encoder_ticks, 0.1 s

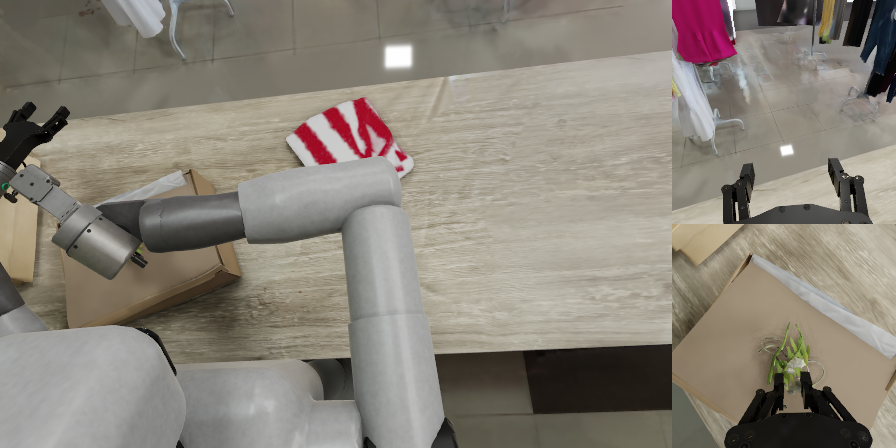R joints 84 -3 -79 -97 140 41 -68, 309 246 218, 27 51 -82, 82 -57 -9, 17. L joints -12 34 -21 -99 -24 45 -34, 563 412 226, 93 -25 -27, -25 -97 5, 72. Camera 124 -220 865, 26 11 -96, -3 -99 -12
3005,2017,1148,949,3639,2517,1273,17,1916,2440,1810,925,1777,2563,1657,72

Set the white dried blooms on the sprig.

2984,2002,1132,984,3585,2528,1316,12,1916,2440,1810,925,1777,2563,1657,72
